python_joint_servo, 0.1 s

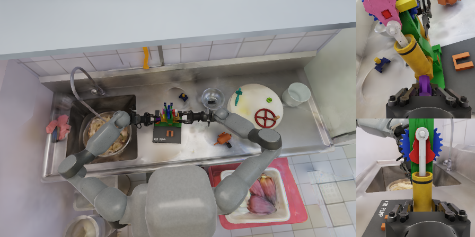R joints 10 36 -81 78 71 26 -46, 496 -53 119, 12 95 -28, 99 -13 0, 38. L joints 5 -39 44 -88 -16 -2 45, 513 67 86, 17 -73 -66, -91 13 -38, 22. Camera 75 -44 1285, 34 -2 -94, -10 -100 -2
right.servo_j([0.178, 0.627, -1.414, 1.366, 1.240, 0.451, -0.798])
right.gripper.move(0.038)
left.servo_j([0.091, -0.688, 0.769, -1.530, -0.283, -0.027, 0.779])
left.gripper.move(0.022)

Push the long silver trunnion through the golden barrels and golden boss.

right.servo_j([0.177, 0.629, -1.414, 1.370, 1.240, 0.450, -0.793])
right.gripper.move(0.000)
left.gripper.move(0.000)
